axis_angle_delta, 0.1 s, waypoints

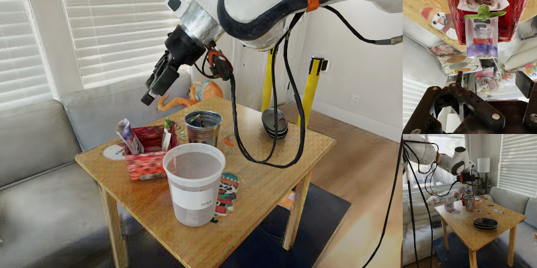R 744 209 206, 51 40 -76, -64 76 -3, 80. Camera 328 590 435, 49 -70 -52, -82 -57 0

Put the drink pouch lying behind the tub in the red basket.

position: -0.2 -0.1 0.0; rotation: -0.09 -0.99 -0.09 0.9; gripper: 8.1
